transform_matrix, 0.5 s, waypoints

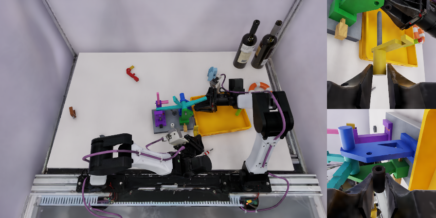R 330 -117 98, 14 96 -25, 4 -26 -97, 18. L 175 -102 107, 95 -18 -27, 7 -69 72, 18. Camera -170 12 970, 49 3 -87, 1 -100 -3
right matrix: 0.989 0.036 0.144 0.330 -0.130 -0.258 0.957 -0.117 0.071 -0.965 -0.251 0.098; gripper: 0.018
left matrix: 0.310 0.075 0.948 0.175 0.701 -0.691 -0.175 -0.102 0.642 0.719 -0.267 0.107; gripper: 0.018

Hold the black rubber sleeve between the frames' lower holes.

right matrix: 0.990 0.031 0.140 0.322 -0.128 -0.262 0.957 -0.113 0.066 -0.965 -0.255 0.102; gripper: 0.000
left matrix: 0.296 0.081 0.952 0.176 0.693 -0.704 -0.156 -0.101 0.657 0.706 -0.264 0.104; gripper: 0.000
